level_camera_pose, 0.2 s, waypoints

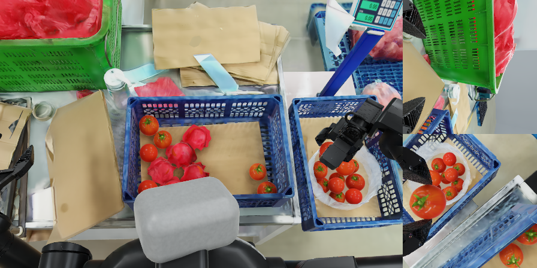R 397 1012 366, 1 100 4, -76 -2 65, 57. L -487 888 356, 33 26 91, 94 -1 -34, 92. Camera 1397, 1 92 38, 100 -1 0
R599753342501600504424498565057 L378722339533526591594499466092

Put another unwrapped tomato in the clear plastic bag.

R617769339500600501428499569053
